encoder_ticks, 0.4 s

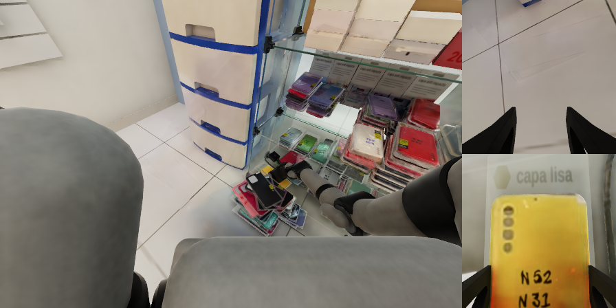R joints -15 9 -12 -55 -13 24 -33, 594 -167 14, 44 34 -83, 61 -79 0, 71. L joints -46 99 -79 -78 40 -45 -24, 370 518 333, 71 -31 -63, -67 -58 -46, 39. Torso joints 13. Base. Camera 66 60 727, 69 0 -72, 0 -100 0
1873,2153,1912,1422,1904,2315,1675,71,1527,3179,1145,1157,2505,1539,1770,39,13,0,0,2048

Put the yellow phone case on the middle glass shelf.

1876,2187,1887,1345,1935,2363,1674,65,1527,3179,1145,1157,2505,1539,1770,40,13,0,0,2048
